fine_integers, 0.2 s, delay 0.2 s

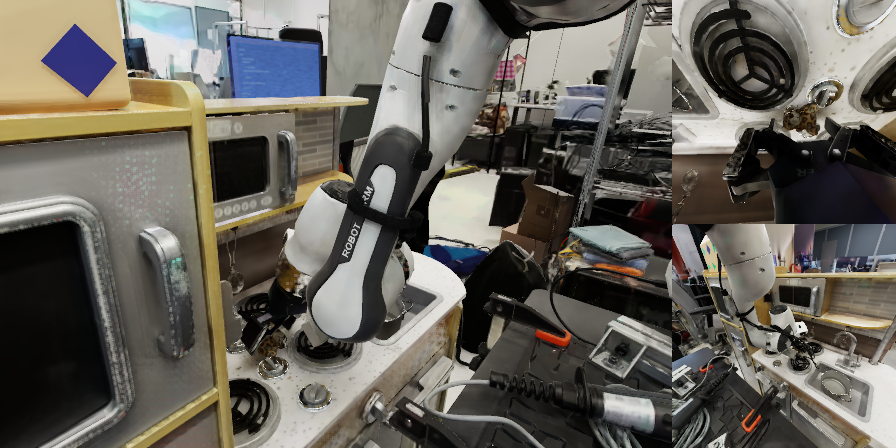R 691 38 85, 44 6 -90, -11 99 1, 88. Camera 221 402 533, 61 -70 -35, -74 -67 4
69100,3772,8482,-1455,26791,508,8820

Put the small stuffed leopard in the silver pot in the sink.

69044,3694,8291,-1857,26922,444,8820
